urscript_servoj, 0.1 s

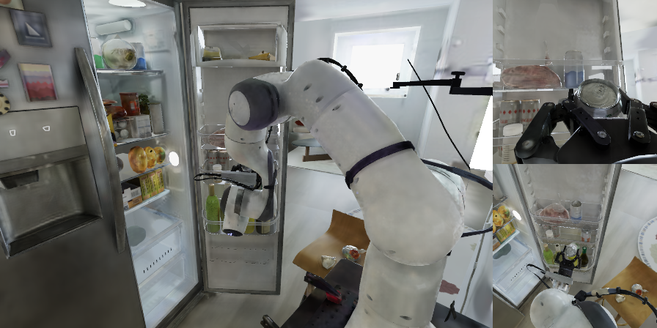R joints 1 50 -13 -113 -129 80 -9, 634 -320 1057, 46 -76 46, -85 -53 -2, 67. Camera -34 433 1384, 64 -70 -32, -74 -68 0
servoj([0.0226, 0.8752, -0.2227, -1.9796, -2.2549, 1.4027, -0.1506])
rq_move(60)

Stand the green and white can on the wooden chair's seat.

servoj([0.0113, 0.8442, -0.1968, -2.0175, -2.1671, 1.3811, -0.1121])
rq_move(176)
